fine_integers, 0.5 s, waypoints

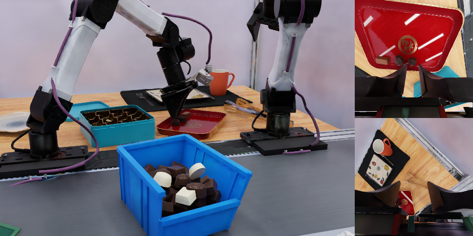R 266 -401 258, 56 -37 -74, -71 -67 -21, 84. L 200 -70 44, -20 -31 -93, -86 52 1, 36. Camera -860 203 354, 93 -24 -29, -25 -97 0
26620,-40065,25777,25673,-12270,10923,8440,20007,-6997,4436,13801,-24356,2469,3591

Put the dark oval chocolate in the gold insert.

26628,-40058,25786,25668,-12261,10950,8440,19899,-6792,2899,13848,-24366,2431,3498
